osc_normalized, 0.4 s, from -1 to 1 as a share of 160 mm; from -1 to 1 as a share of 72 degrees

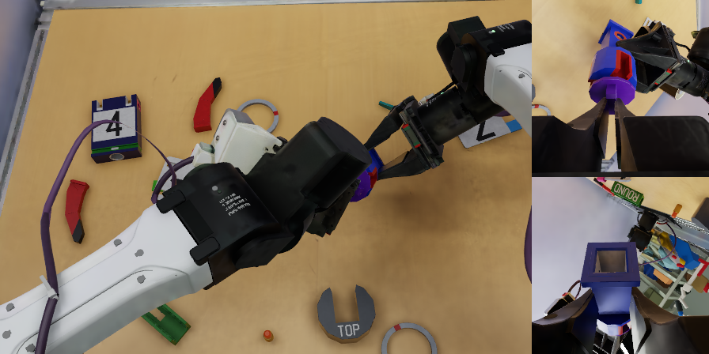R 355 -37 147, -30 83 -48, -71 -53 -46, 31. L 297 -9 215, 63 -16 -76, 64 -43 63, 9. Camera 2 -2 854, 43 12 -90, 6 -99 -10

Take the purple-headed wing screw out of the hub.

[-0.001, 0.007, 0.001, 0.000, 0.000, 0.000, 0.61, -0.002, 0.002, 0.000, 0.000, 0.000, 0.000, 1.00]
